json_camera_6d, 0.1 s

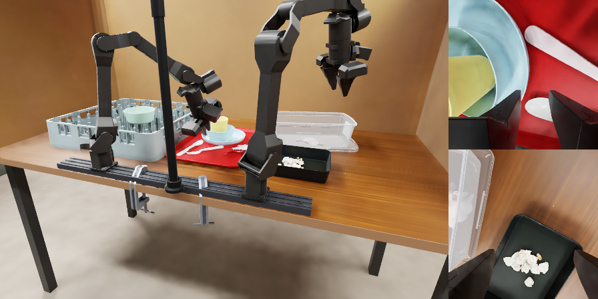R 340 -179 830, 20 85 49, 13 47 -87, 63. L -69 -73 1070, 23 68 70, -45 71 -55, 23. Camera 404, 0 -93 -37
{"right": {"position": [0.340, -0.179, 0.830], "rotation": [0.972, -0.235, 0.020, 0.132, 0.474, -0.870], "gripper": 0.063}, "left": {"position": [-0.069, -0.073, 1.070], "rotation": [0.863, 0.191, -0.468, -0.452, 0.706, -0.545], "gripper": 0.023}}

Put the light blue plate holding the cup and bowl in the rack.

{"right": {"position": [0.340, -0.179, 0.830], "rotation": [0.972, -0.236, 0.019, 0.132, 0.475, -0.870], "gripper": 0.064}, "left": {"position": [-0.069, -0.072, 1.070], "rotation": [0.865, 0.189, -0.466, -0.449, 0.708, -0.545], "gripper": 0.023}}
